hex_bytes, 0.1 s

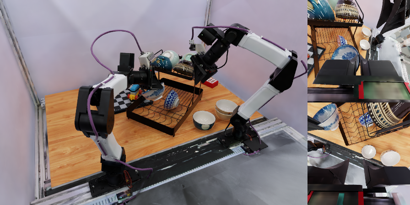R 205 497 864, -48 85 23, 72 24 65, 48. L 27 518 854, 82 28 50, 58 -35 -74, 8. Camera 775, 0 58 81, 100 0 0

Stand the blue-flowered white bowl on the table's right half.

82C7A380D8187F07DD7227F38A080A7FF7EC87DFFF
